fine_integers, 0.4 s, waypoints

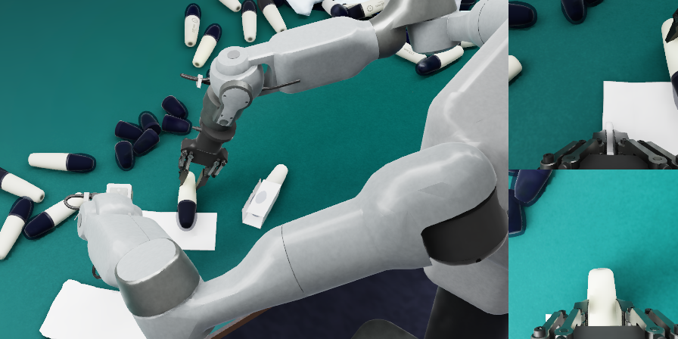R 587 22 44, 28 20 -94, -75 -56 -35, 30. L 594 164 16, 35 -48 -81, -81 -59 0, 9. Camera -189 830 1262, 42 -55 -73, -80 -60 0
58690,2224,4379,-25211,12642,-2400,2970,59400,16354,1571,24468,-12427,7989,860

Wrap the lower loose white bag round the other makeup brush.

58256,2472,3798,-25104,12789,-2252,0,59178,16076,1384,24466,-12405,7956,0
